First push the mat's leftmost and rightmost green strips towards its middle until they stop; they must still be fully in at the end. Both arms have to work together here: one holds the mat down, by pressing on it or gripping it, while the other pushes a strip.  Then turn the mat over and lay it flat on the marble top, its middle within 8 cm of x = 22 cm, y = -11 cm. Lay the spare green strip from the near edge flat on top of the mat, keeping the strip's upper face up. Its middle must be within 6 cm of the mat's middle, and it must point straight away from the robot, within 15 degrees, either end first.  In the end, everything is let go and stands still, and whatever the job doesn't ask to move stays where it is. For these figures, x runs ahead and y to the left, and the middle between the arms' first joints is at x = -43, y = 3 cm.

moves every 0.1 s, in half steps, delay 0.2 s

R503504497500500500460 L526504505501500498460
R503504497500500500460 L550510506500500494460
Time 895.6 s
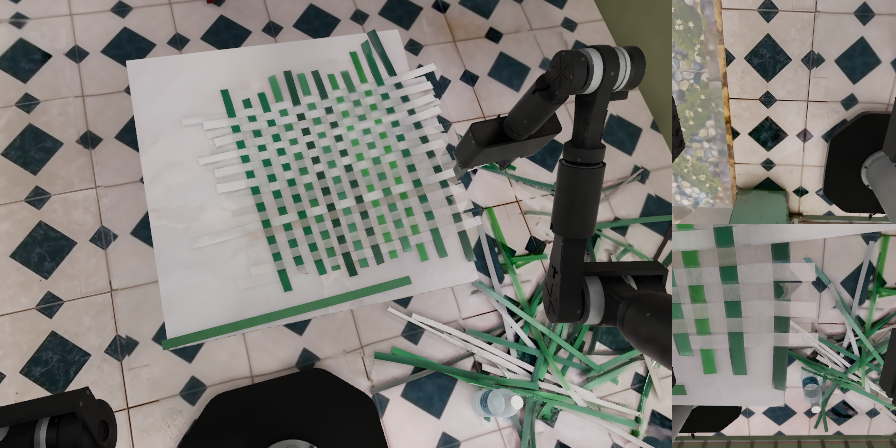C569 R589704350501600501596499527072e615686289 L380706294499600502596500529072e426684238

R506506493498502499460 L582514512501500490460
R508508492498502499460 L603516518503500488460e534512480
R509514488498502499467 L615520519502500486467e530516473
R510518486496502499487 L608522515501502488487
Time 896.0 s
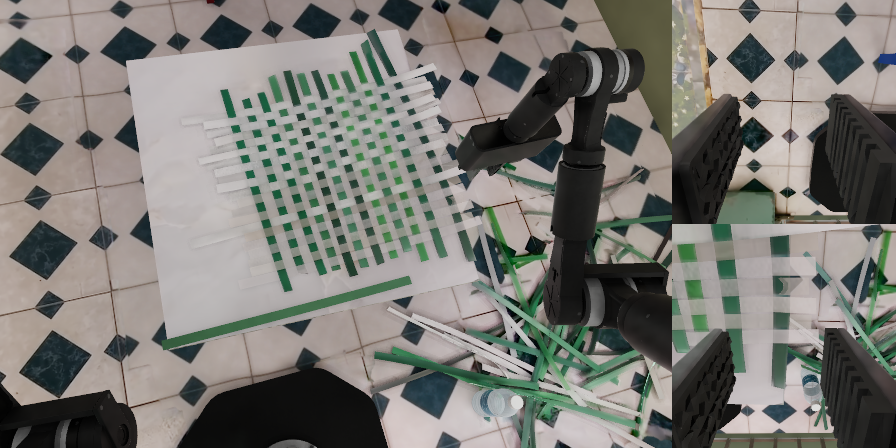C569 R590706348501600499596499527007e616687287 L398708299506600505595493530007e433684237

R512520485e526506488 L609520518501502488500
R515522481496502499500e530506488 L612518516501500488500e525512478
R520524481495502496500 L610518516501500488500e503518474
R516524479495502496500 L604522514501502488500
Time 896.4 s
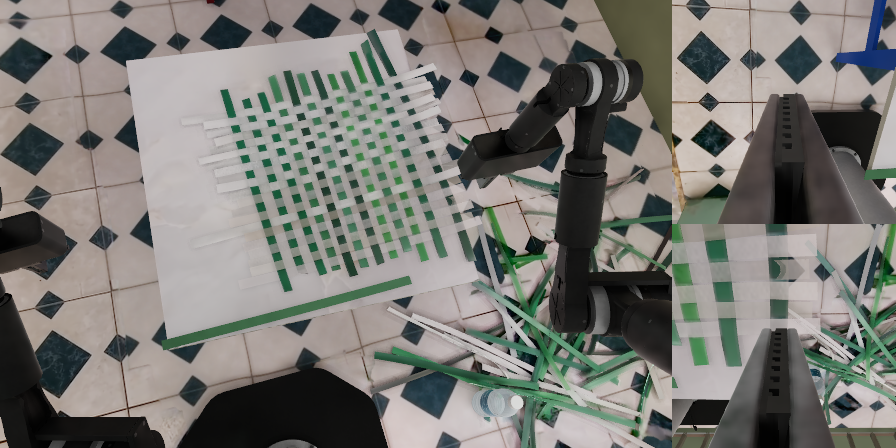C569 R593711345502600496597499526000e619689284 L421711304515599507594484530000e439686233

R516522479496502499500 L603522516501502488500
R516524479496500499500 L610520516501502488500e498512483
R516524479494502498500 L606520515501502490500e494512486
R515524481 L602520515501502490500
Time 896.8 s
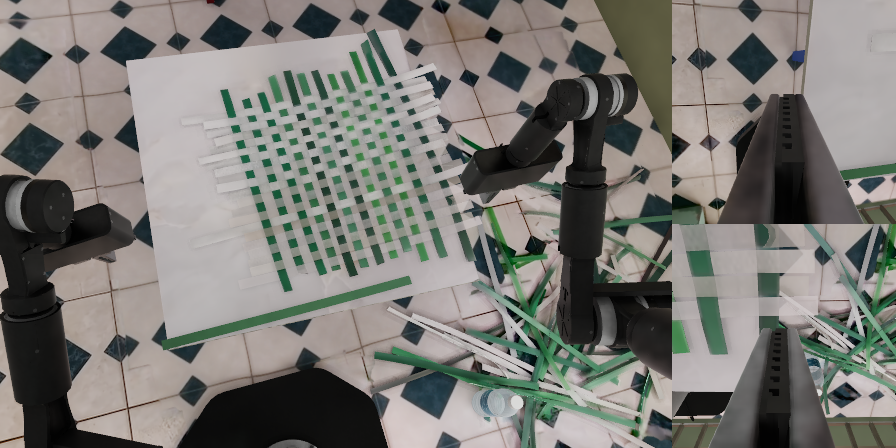C569 R596716340503600491597499526000e622690281 L442714309523597510592475529000e441687230

R515524481496502499500e525506484 L606520515501502488500
R516524479494502498500e527504485 L610520516501500488500e495504496
R518524480495500496500 L606520515501500490500e489504501
R516526479494502498500 L600522515503502490500
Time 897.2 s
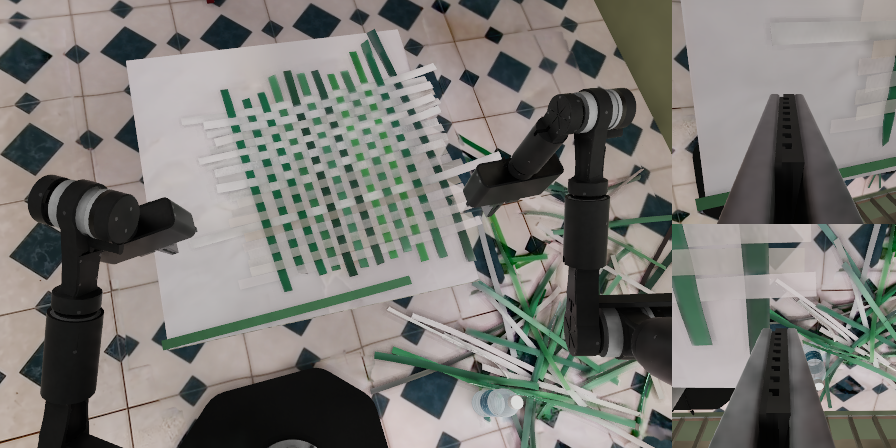C569 R599722335503599487597500525000e626692276 L468717315533594512589465528000e442688230

R512526480 L605520518503502490500
R509526482496502499500 L605518516499500489500e491494516
R504524485494500498500 L603522516501502490500e486492521
R501522488 L597528518503502490500
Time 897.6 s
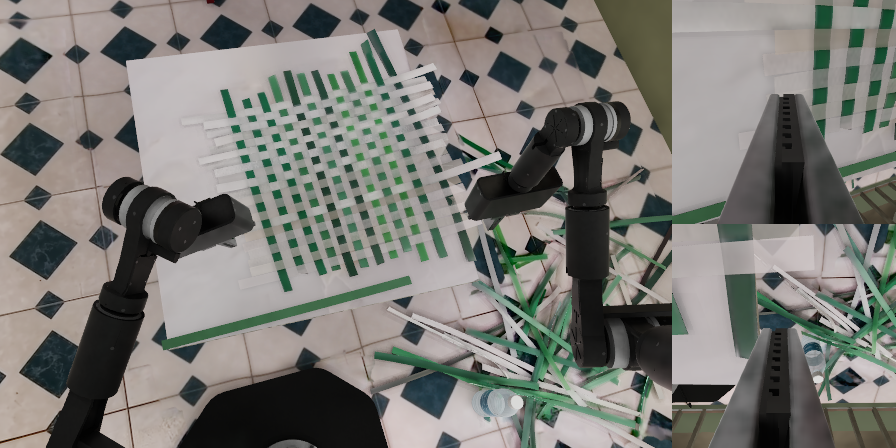C569 R601727331504599484597500524000e628694273 L489720319540591514586458527000e442687231

R499518489498502499500e512500493 L597538518500500492500
R498516491e513498497 L597544518500500492500e489482532
R503510497499500498500 L570538515e485484531
R501506496 L545534510501502498500
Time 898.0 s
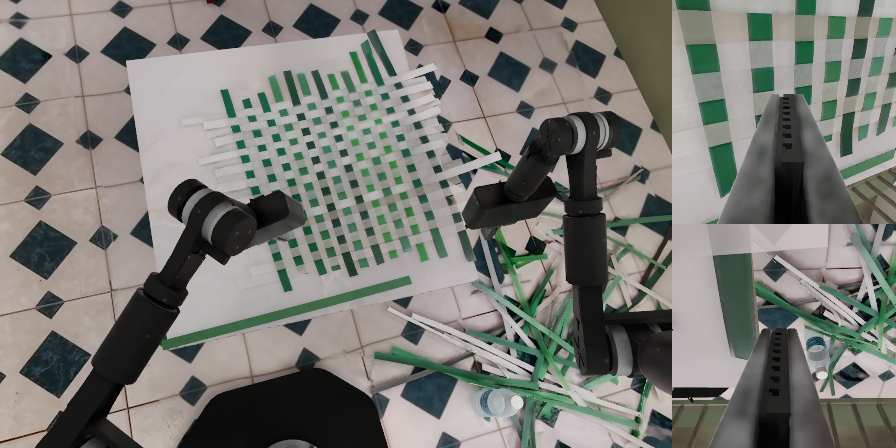C569 R601732328504598481597501524000e630694270 L513728325547587516583450526000e442684237

L522518502
L505508495e493498504
R501498504 L499504496e488500505
R500498506 L495504496
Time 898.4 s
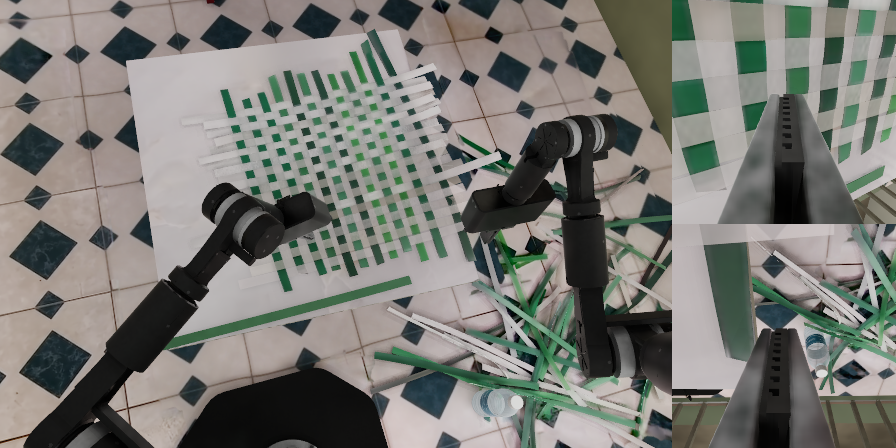C569 R601732327504598480597500524000e630694270 L517731326548586516583449525000e441682240

L497504495
L497504495
L499502498
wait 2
R498508499 L499516498
R498516499 L497530497
R498520499 L497538495e468500510
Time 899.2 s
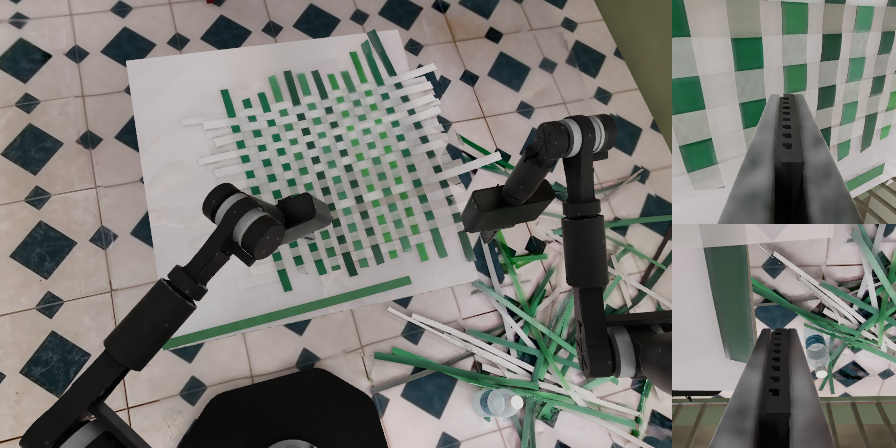C569 R601733328505598481597500524000e630695270 L517733326548586516582449525000e438682240

R498520499 L497538495e460496518
R499522498 L488530499
R499522498 L494516500
R501518498 L498508499e482492514
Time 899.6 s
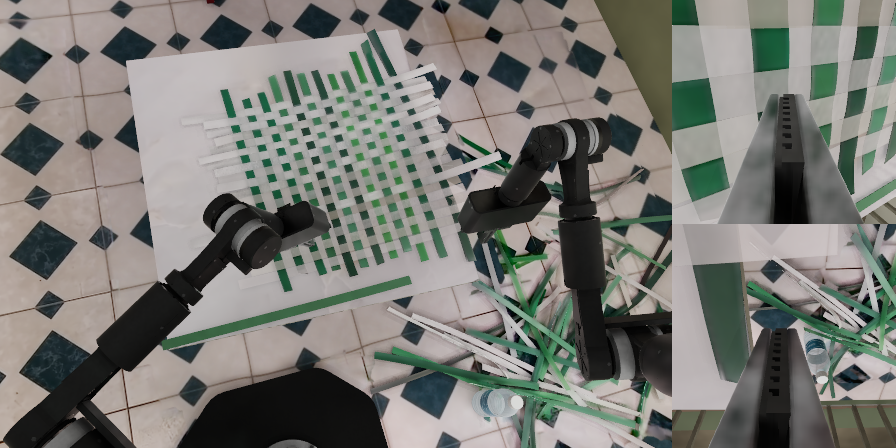C569 R601737329505598481597500523000e630695269 L516739325548586516582449525000e434682241

R500514500 L500508500e477492516
R500512500 L493508502
R498510499e512496503 L498506501
R499508498e512496503 L500508500
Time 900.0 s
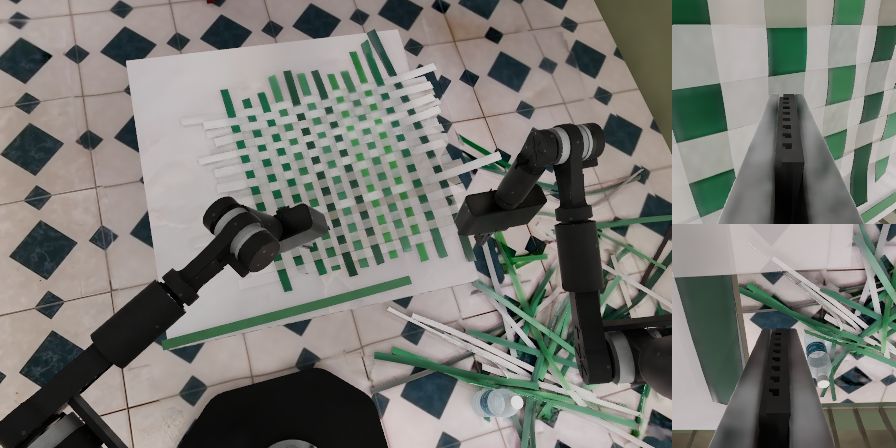C569 R601740329505598481597500523000e630695268 L516741325548586516583449525000e432682243

R504508499 L500508500
R500504500 Le493494509
Le492494508
L496502501
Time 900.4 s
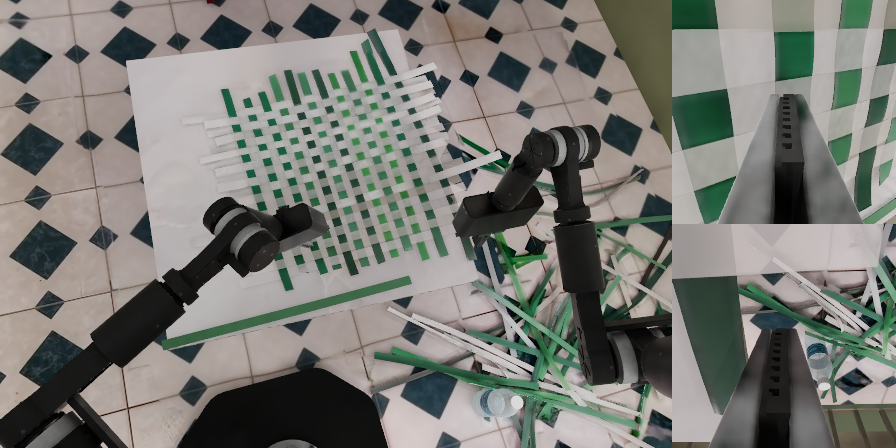C569 R601742328505598481597500523000e631695268 L517741326549586516582449525000e431681243

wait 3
R494500498
R486500496
R485500496
R483500495
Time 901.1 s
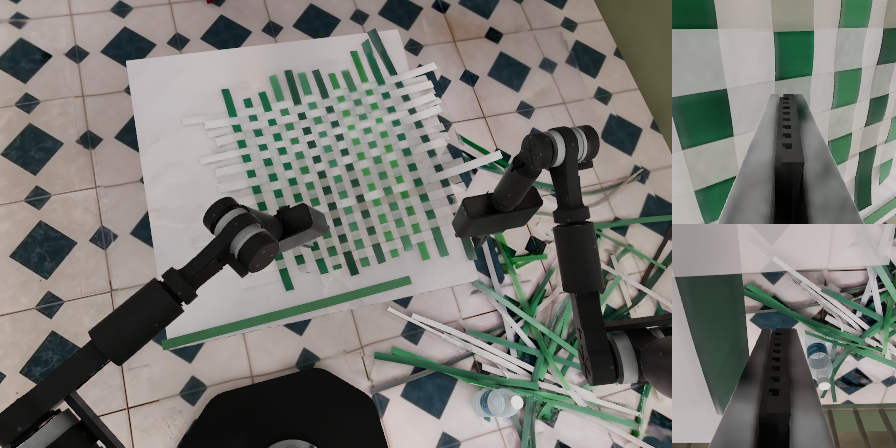C569 R600742328505598480597500523000e631695267 L517741326549586516582449525000e431681244

R482500497
R482500497
R481500495
R477500494
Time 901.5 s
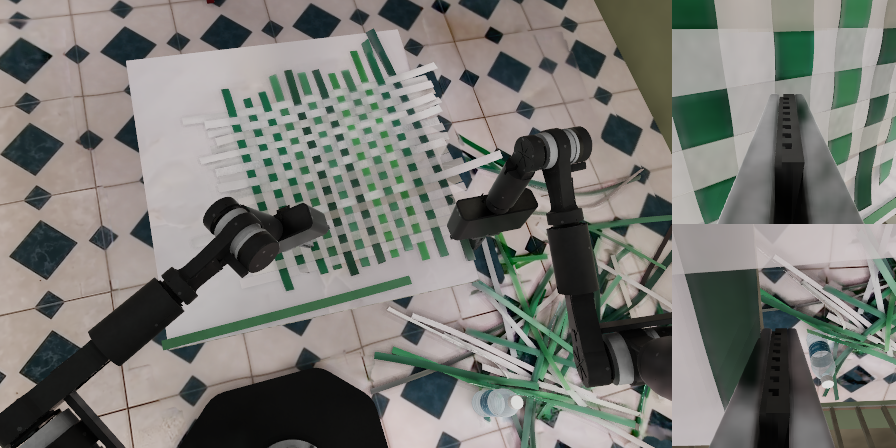C569 R598742327506598480597499522000e629696267 L517741326549586516582449525000e431681244

R486500496
hold
hold
hold
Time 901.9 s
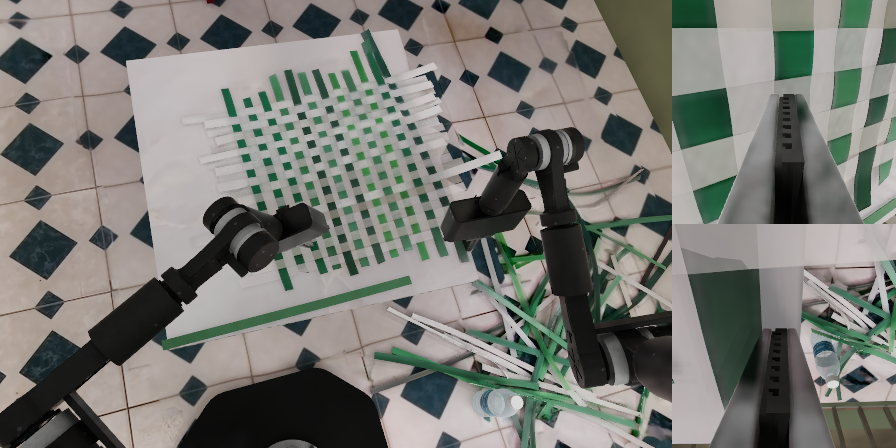C569 R595742326506598480597499523000e628696267 L516741326549586516582449525000e431681244

R510494503
R521486508499502502500
R526456511505510514540 L500494500
R527428514510514524540 L501486498
R534452526512520530540 L500476500
R539482533515524537522 L500468500
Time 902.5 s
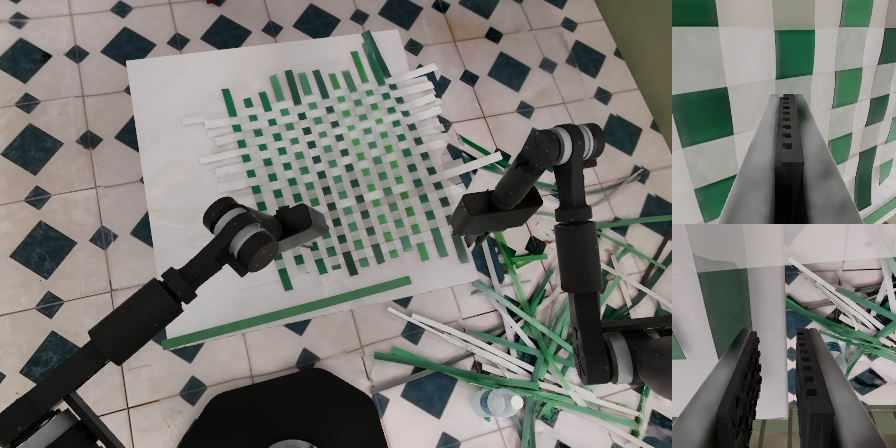C569 R598733328494598483598509518034e630696266 L516741325548586515582449526000e430681244

R543498533514526539507 L497462495499500504500
R543502533512526539500 L494456490
R541504532512524539500e510510465 L487468478499500510500
R540502534514526541500e504510470 L477486465496500515500
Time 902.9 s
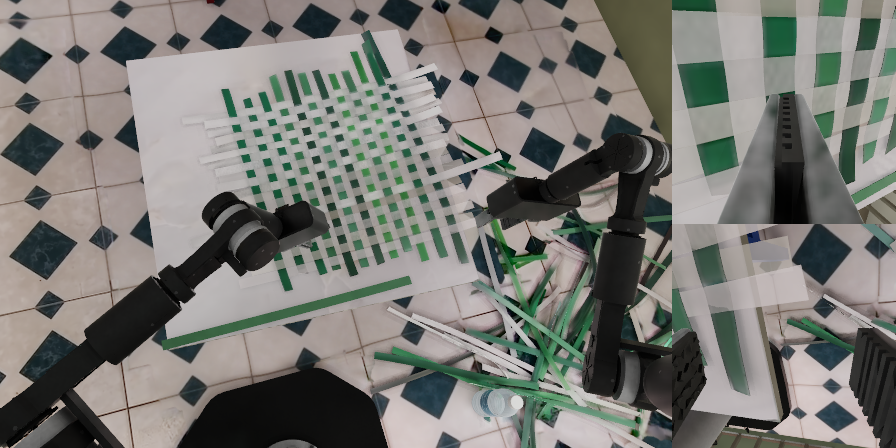C569 R606730336464593497593536505056e633698261 L515734323547587514583451526000e429681244

R543504533512526539500 L478496461496500515500
R540504534512524539500 L476502460495498517500
R534504534514524541500 L477506456495498517500
R530506535512524541500 L476504458496500515500e514514481
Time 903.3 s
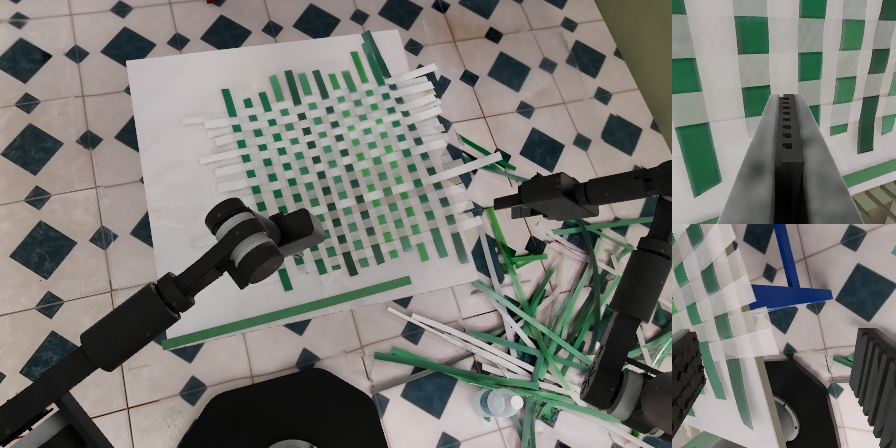C569 R614730345436575518576565495056e632700256 L509732314533594511589465529000e429682243

R523512537512526541500 L476504458494500515500e518516478
R516516540514526541500 L483504458494498515500
R506522539514524541500 L487502465496498514500
R501526542514524541500 L488502470497500512500
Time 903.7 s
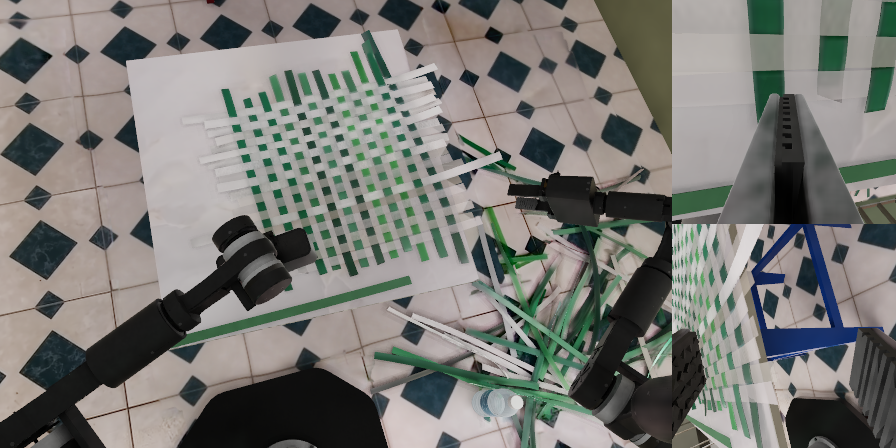C569 R619732352423554534555583491056e628701256 L503734307522597508592477531000e430684240

R497526543514522541500e488498513 L491502479498500508500e515510483
R494530544512524541500e495496517 L494500486e517510482
R493534540510522538500 L503500490
R495528542514522541500
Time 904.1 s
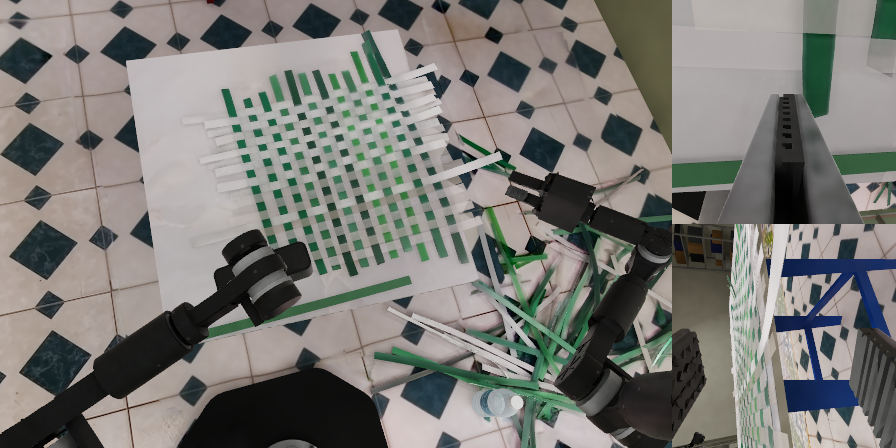C569 R619738362419525554525596494056e624700260 L501734302516599507593483532000e431685238

R495520534510518532500
R496514528506512522500e513488528
R500506515503506511500e515494512 Le511500497
Le511500497
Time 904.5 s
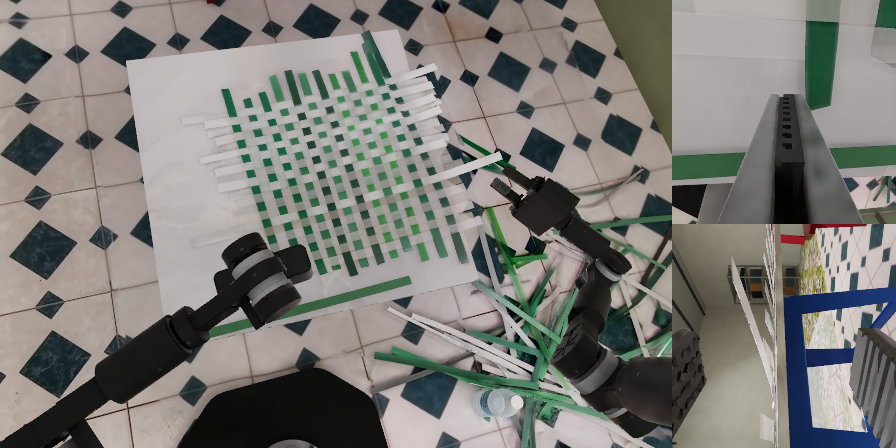C569 R618742369424500565501600500057e623698266 L501734301516599506593483532000e432686237

hold
hold
hold
R484500512 L500508500
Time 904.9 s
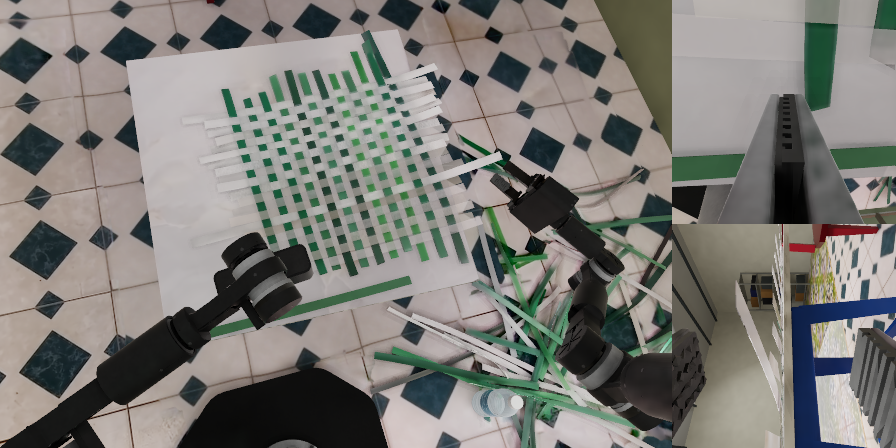C569 R618743369425500566500600500057e624697268 L501734301516598507593483532000e433686236

R471500523 L502514501
R465496528502500501492 L502520501
R463496529502500501492 L502522501
R468498525 L502520501
R476498520 L500520500e513504491
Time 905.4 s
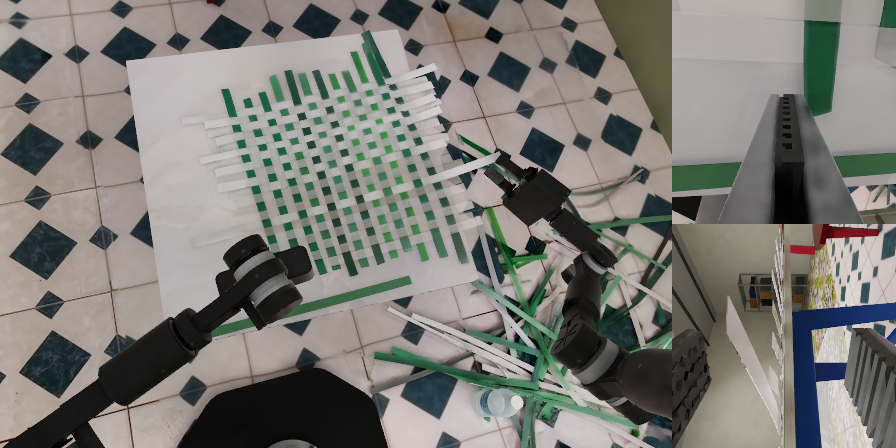C569 R613742374425500566501600501050e622697270 L502737302516598507593482532000e433687236

R487498511500500500460 L500516500e515504490
R495498505500500500460 L502512499
R498500499500500500467 L501510498
R500500500500500500486e508502494 L501508498
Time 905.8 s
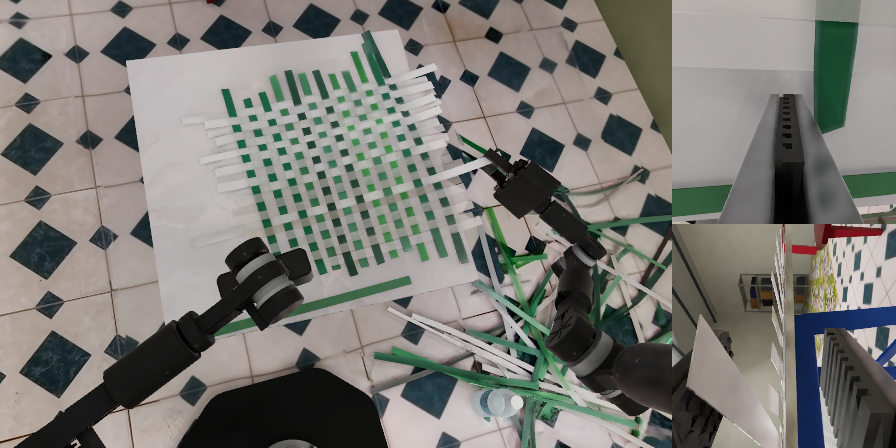C569 R609742377425500566500600501008e620696272 L502741302516598507593482532000e434688234

L500506500
hold
hold
hold
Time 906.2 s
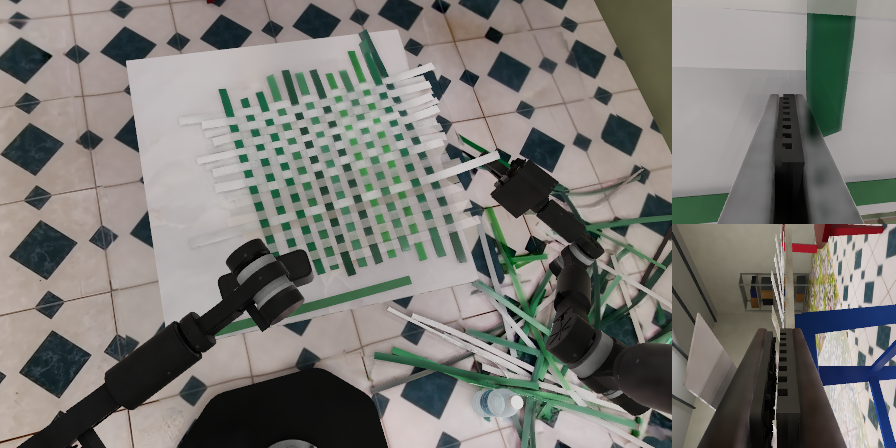C569 R608742377425500566500600500002e620696272 L502742302516598506593482532000e435688234

hold
hold
hold
hold
L506498502498500501500
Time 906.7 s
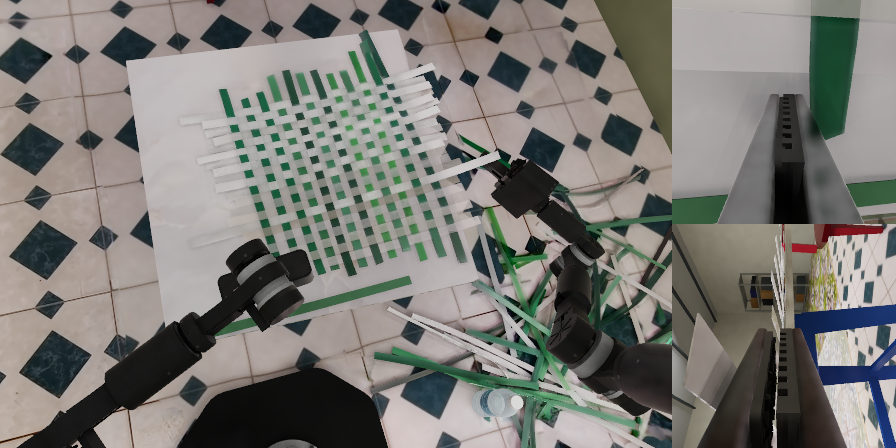C569 R608742377425500566500600500002e621696272 L502742302516598507593483532000e435687234

L513500506
L517498507
L515498506
L517498507499500502500
L517498507
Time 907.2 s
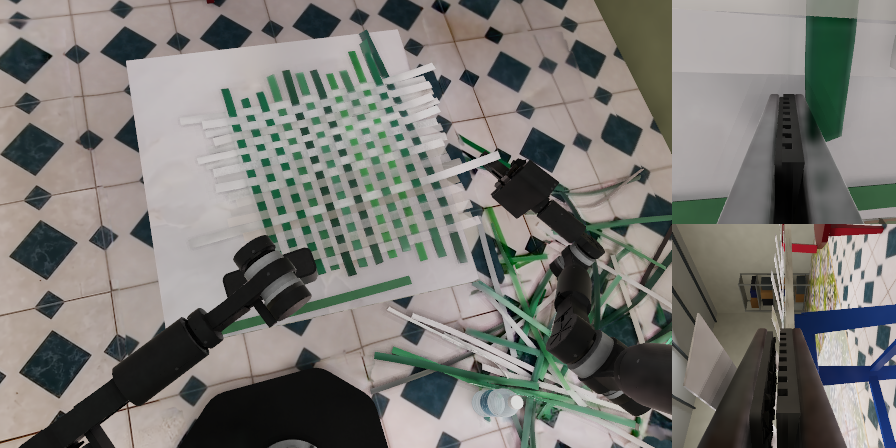C569 R608742377425500566500600500002e621696272 L505742303515599505593484532000e438686235

L511498505
hold
hold
hold
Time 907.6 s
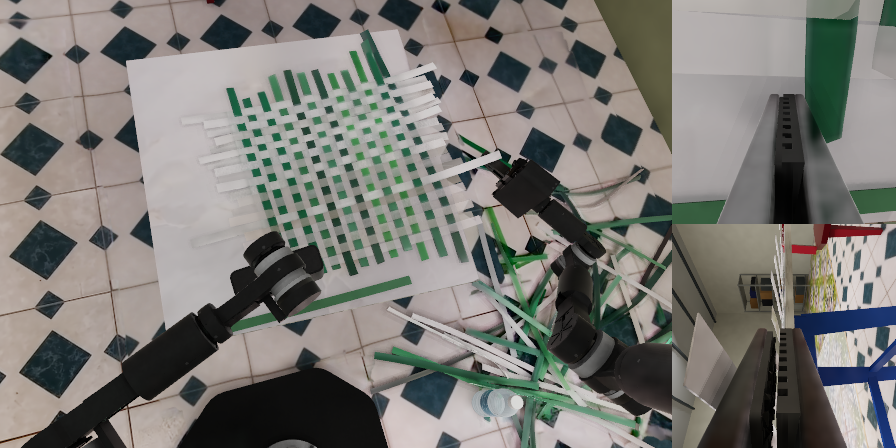C569 R609742378425500566500600500002e621696272 L506743303514599505593485533000e439685236

L486492496500502500500
L474484491500504500500
L462460487502520501540
L453438483501536502540
L445458481502544501527
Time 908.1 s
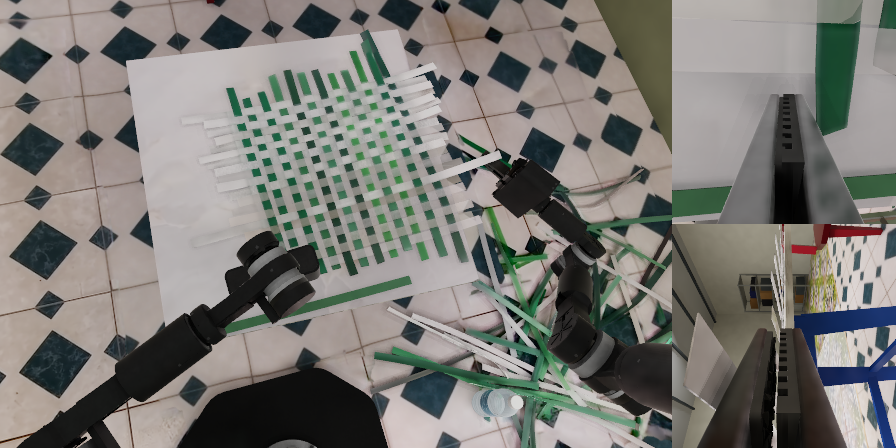C569 R609742378425500566500600500002e621696272 L502738301515599504595485526013e435686237

L442488478502548501506
L439500473501548502500e454512485
L437504472501548502500e462514479
L444506468499548502500
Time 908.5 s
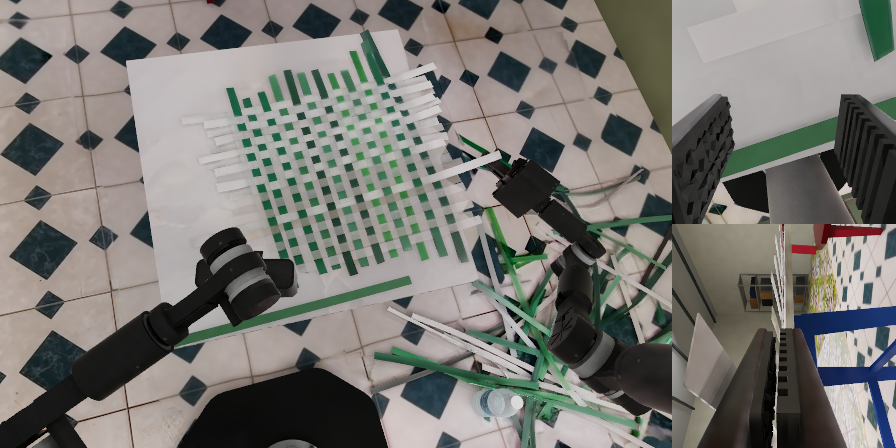C569 R609742378425500566500600500002e621696272 L490732296514599499598486484040e422686237

L440506469499548502500
L440504471499548502500e459510483
L438502470501550502500e470514475
L447504467500548500500
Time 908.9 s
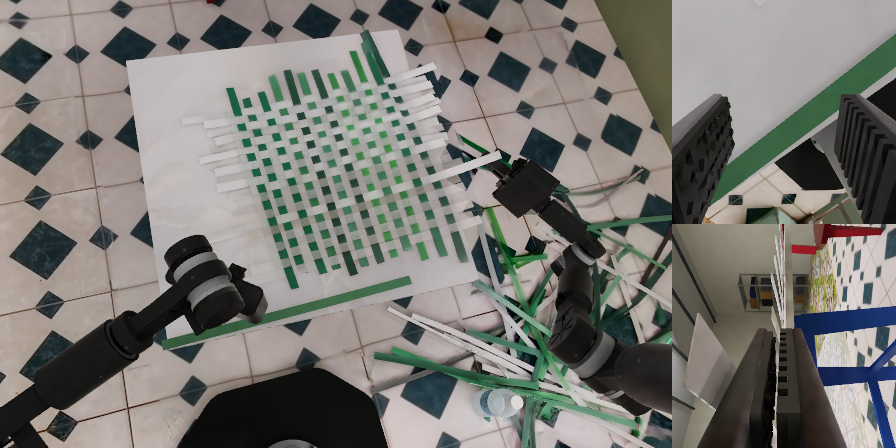C569 R609742378425500566500600500002e621696272 L478733289512599494585487448040e413688235

L443504468499548502500
L440504469499548502500e468510475
L440504471501548502500e478516465
L447506465500548500500
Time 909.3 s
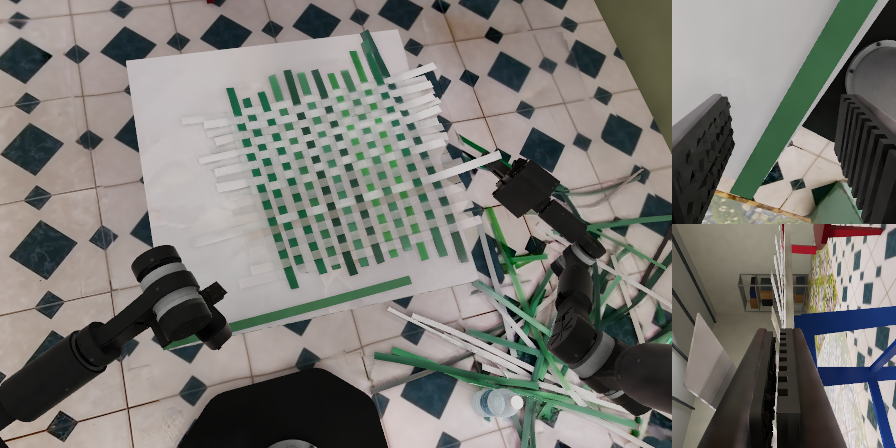C569 R609742378425500566500600500002e621696272 L466733282508599490559488420040e404689231

L443504468499548502500
L451502476499536502500e480510474
L463502484499526502500e505518468
L491502487498512499500
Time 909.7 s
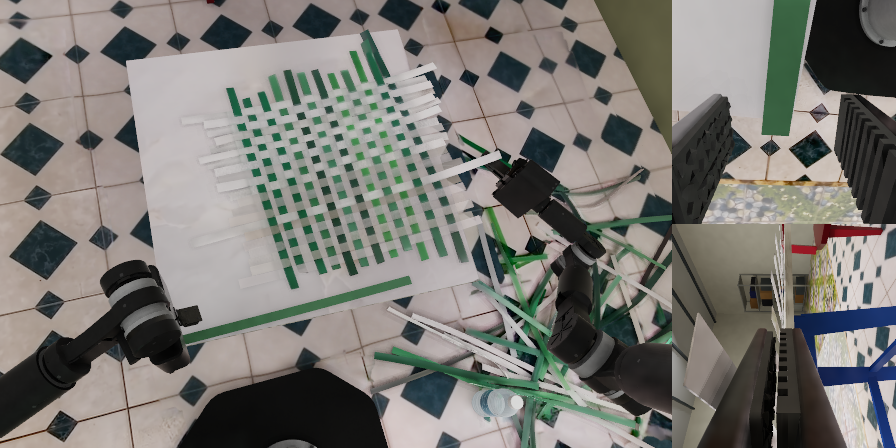C569 R609742378425500566500600500002e621696272 L456733277503599489533488406040e399690227

L497502495
L500500500
hold
L503518503510500503500
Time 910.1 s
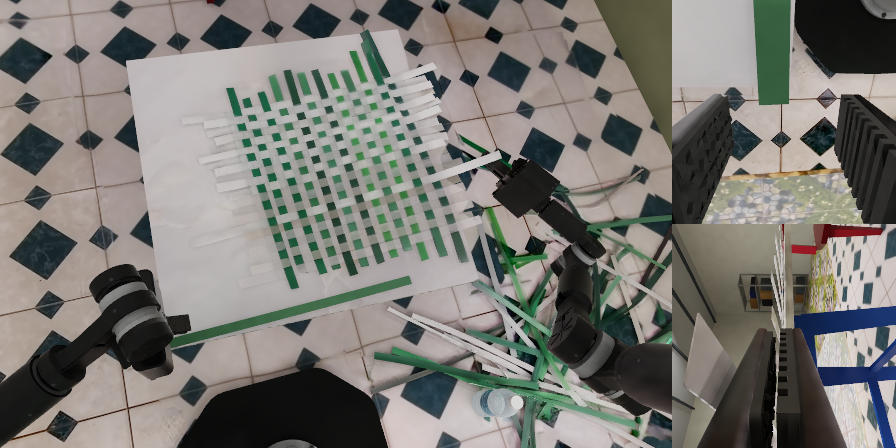C569 R609742378425500566500600500002e621696272 L455734276503599490528489404040e400693223

L509536507519500505500
L507534498515500504500e527530447
L504528495512500503500e540532445
L510520492
L504514495
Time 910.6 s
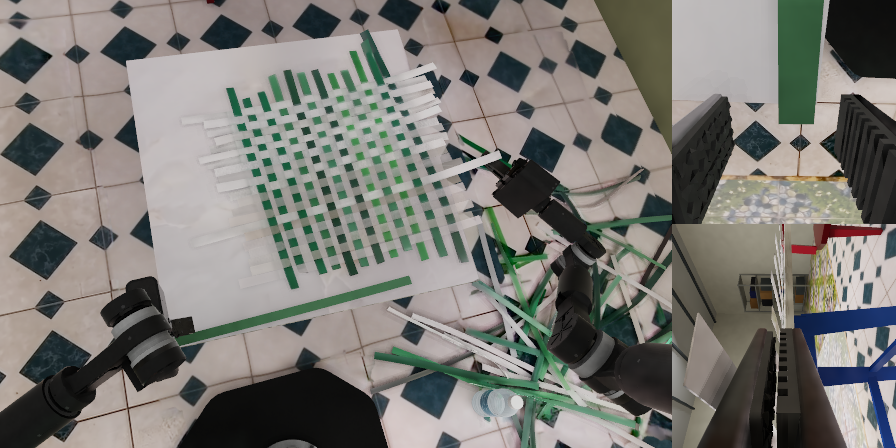C569 R609742378425500566500600500002e621696272 L456740277499600501528501404040e402695218

L501512498e534514476
L500512500e541516470
L507512498
L503512497
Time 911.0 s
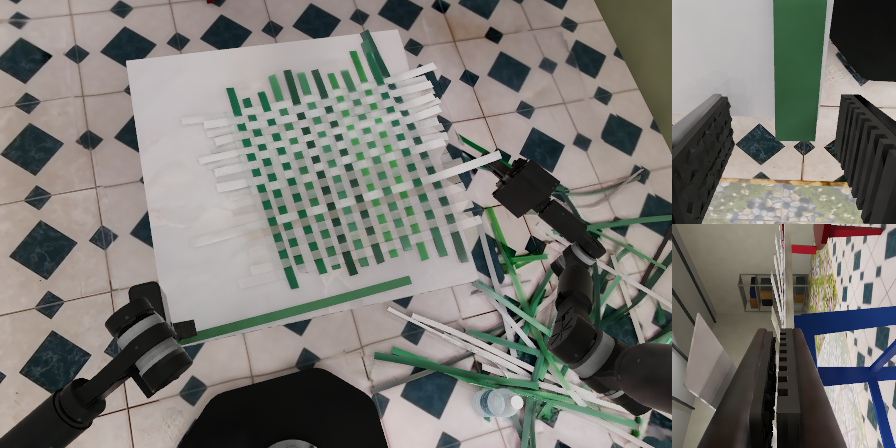C569 R609742378425500566500600500002e621696272 L456742277500600501528501404040e406698213

L501508498498500499460
L500502500498500499460e517504490
L500500500500500500476e517504490
L500500500500500500485
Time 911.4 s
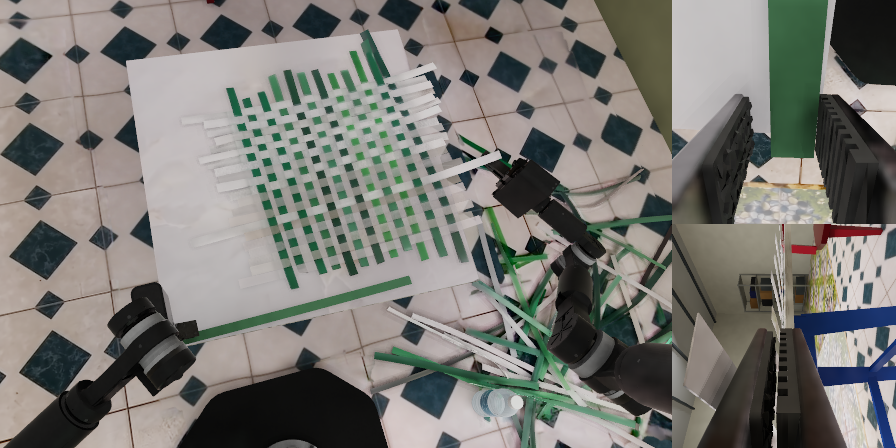C569 R609742378425500566500600500002e621696272 L457743277500600501528501404016e409699211

L500500500500500500485
L496502501500502500485
hold
hold
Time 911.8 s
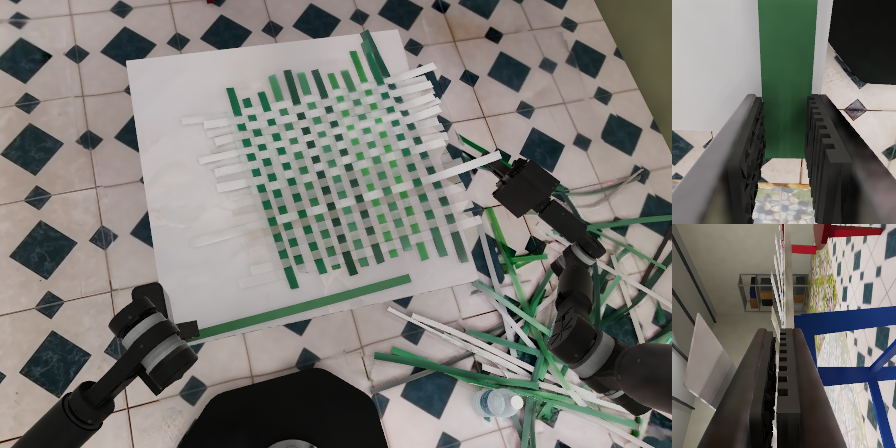C569 R609742378425500566500600500002e621696272 L456743277500600501528501404016e410699210

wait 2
L494500498
L486500496
L483500495
L481500495e515508477
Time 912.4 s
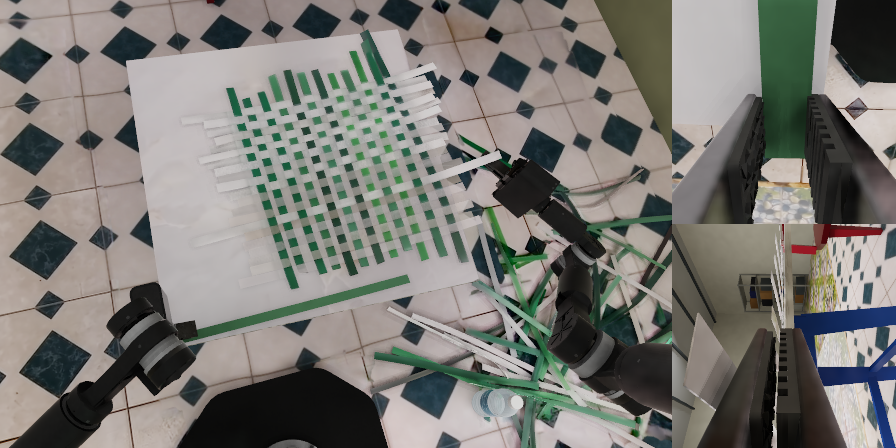C569 R609742378425500566500600500002e621696272 L454743277500600502528502404016e410700208

L481500495e520510474
L490502491
L493500496500498500514
L498500499500500500512
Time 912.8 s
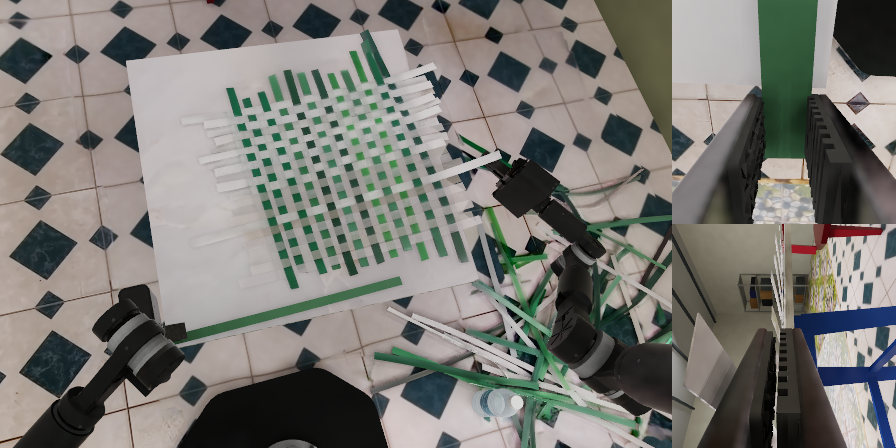C569 R609742378425500566500600500002e621696272 L452743276500600501527501404016e410700206

L500500500500500500505
hold
hold
hold
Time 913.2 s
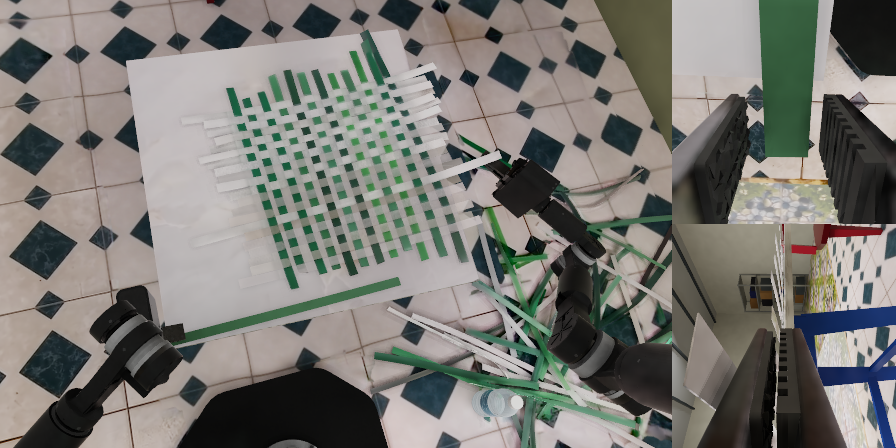C569 R609742378425500566500600500002e621696272 L451743276500600502528502404028e411700206

L500502500492500498500
L500504500485500496500
L499504502485500496500
L501504504485500496500
L501500504490500497473
L501498504498498499473
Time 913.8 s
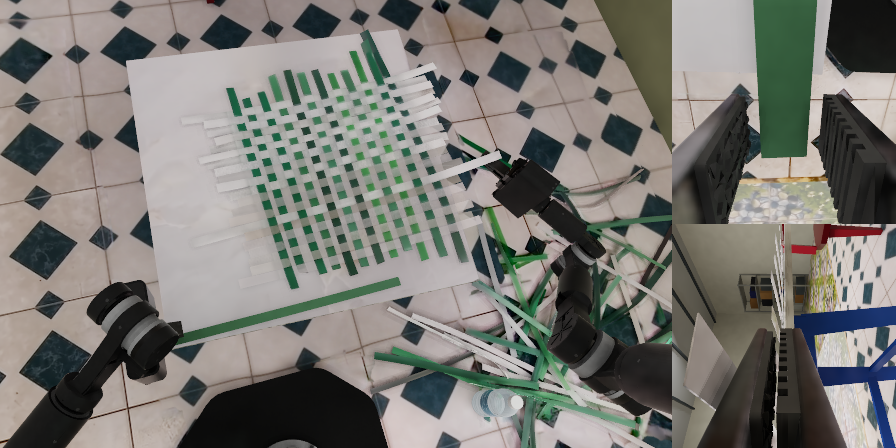C569 R609742378425500566500600500002e621696272 L451745275503599490528489404028e412700209

L499500502500500500485
L500500500500500500485
L500500500500500500485
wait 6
L498478499
L494458498500498500490
L478444519502480501490
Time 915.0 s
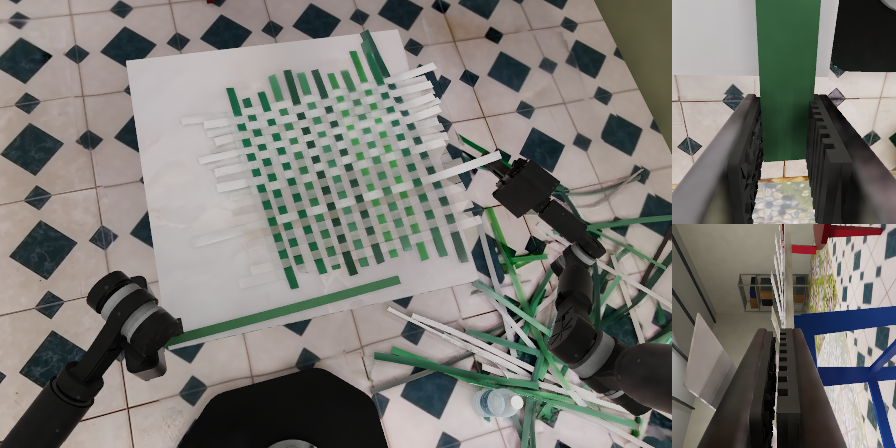C569 R609742378425500566500600500002e621696272 L450742275502599488528488405016e413699212

L461438535502462501490
L460452539502454499490
L463468536502452499490
L469482529501450498490
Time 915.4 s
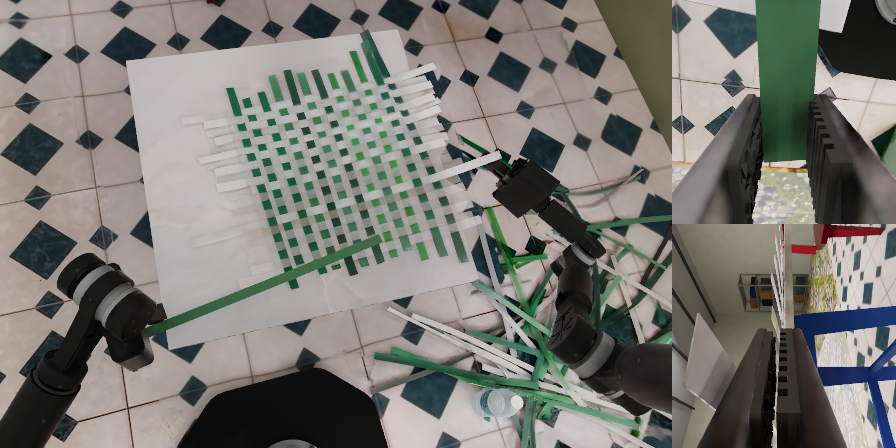C569 R609742378425500566500600500002e621696272 L444732281505599490549488414016e415698215

L474492526501450498490
L477496525500450500490e503498505
L475494524500450500490e498496508
L473494524500452500490
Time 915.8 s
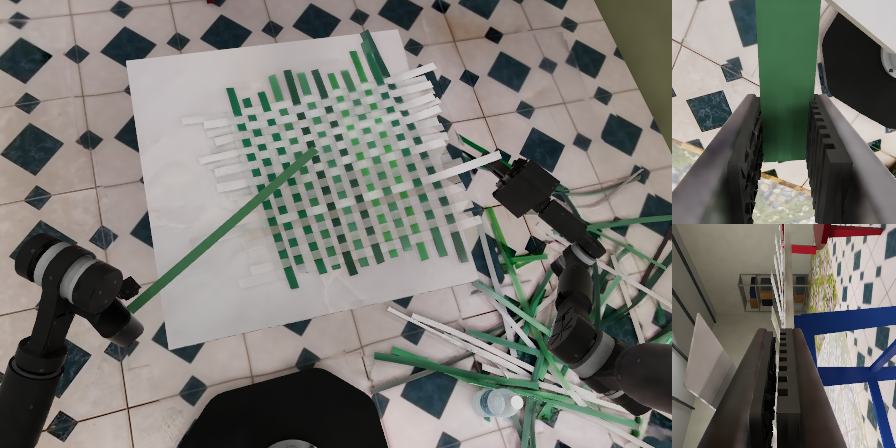C569 R609742378425500566500600500002e621696272 L438729286509599493578488439016e419697216

L473496524500450500490
L475496522500452500490
L477496523501452498490e500496506
L477496523501452498490e494496507
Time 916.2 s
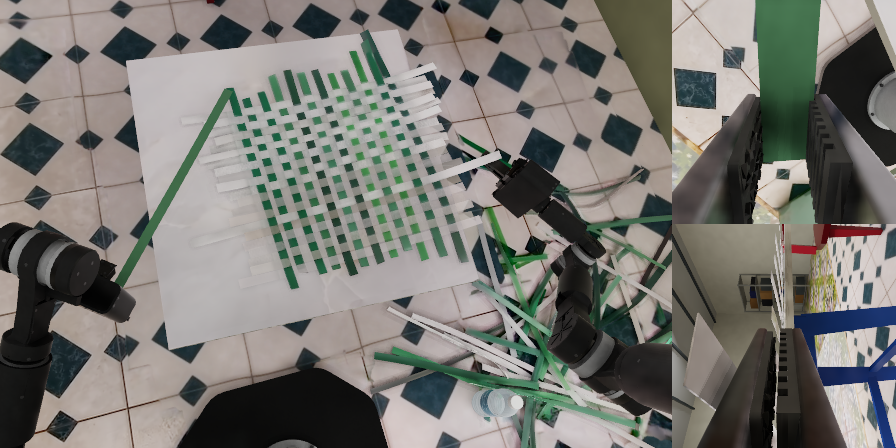C569 R609742378425500566500600500002e621696272 L431728291511599496595489472016e421696218

L469496523500452500490
R500486500 L473496524500452500490
R500472500 L475496524500450500490
R499468498 L483496518500462500490e486498506
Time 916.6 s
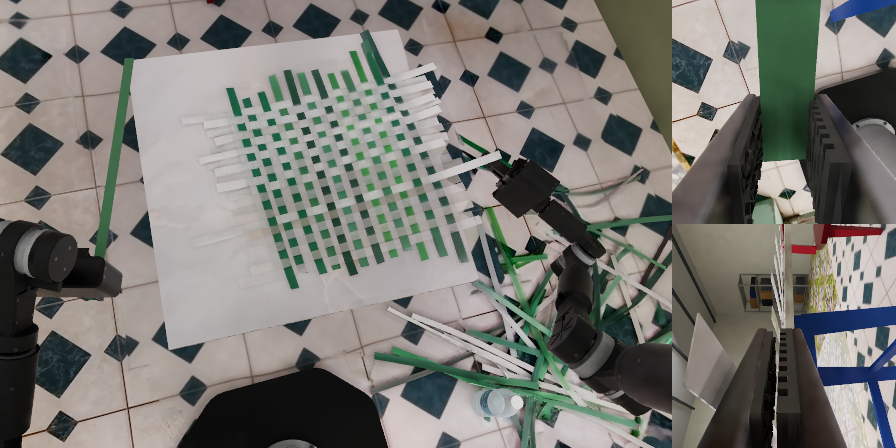C569 R609741378425500566501600501002e620697271 L425728296512599501599488509016e421696219

R499468498 L488496513500474500490e472500503
R500482500 L488498505501488502490
R500496500 L498500501
hold
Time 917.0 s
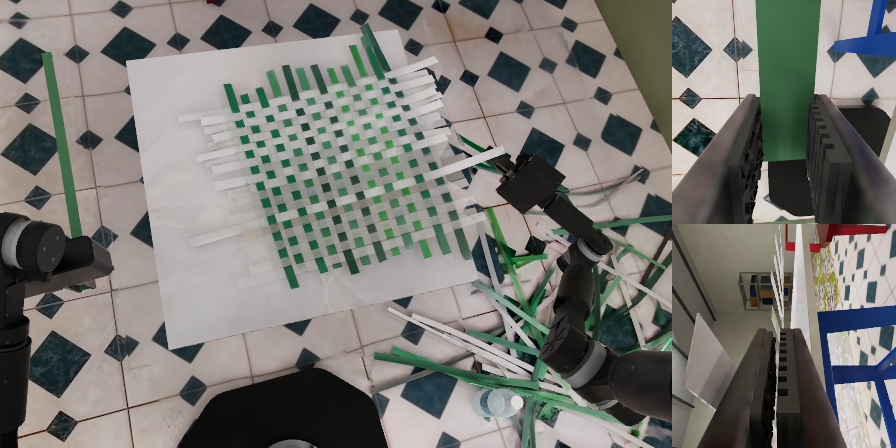C569 R608735378424500565501600501002e618698268 L423727299511599504595488530016e421695221

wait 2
R496474499496500505499
R490448497493498511499
R473436484483496522499
R461430477472494534499
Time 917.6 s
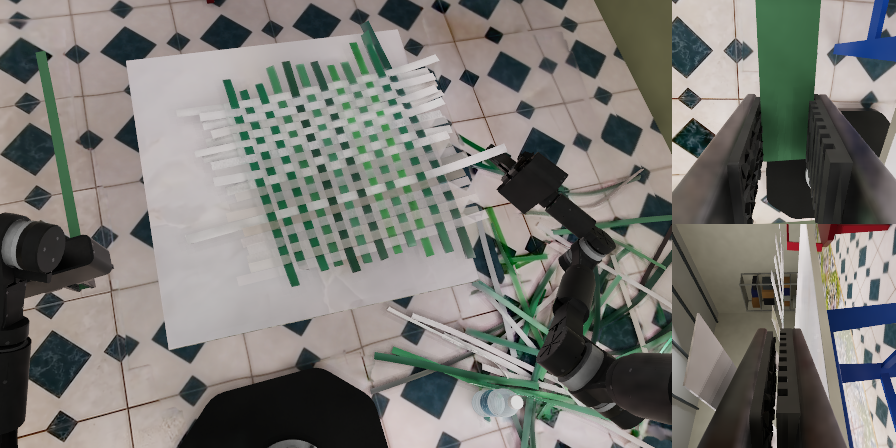C569 R607728377424499565494600495002e614699265 L423727299511599504595488530016e421695221

R454438473469494537499
R454446471469494537499
R453452466467492539499e461508462
R453454466467492539499e463506461
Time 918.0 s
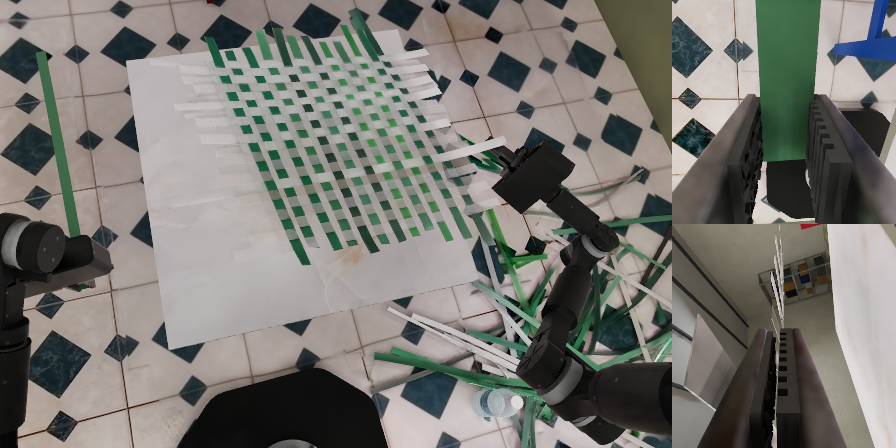C569 R598715371422492562467590471002e605700259 L423727299511599504595488530016e421695220

R454464463468492535499
R453466458465492536499
R454470454463490536499
R455474452464490534499
